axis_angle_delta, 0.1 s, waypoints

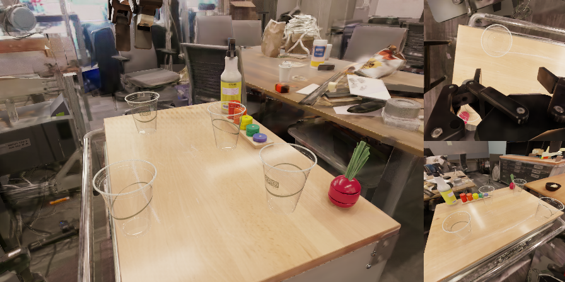R 420 18 282, -21 -11 -97, 23 96 -16, 86. Camera 207 -332 343, 65 61 -46, 68 -73 -2

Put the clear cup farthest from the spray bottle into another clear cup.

position: -0.4 -0.1 -0.6; rotation: 0.42 -0.56 0.71 3.2; gripper: 4.7
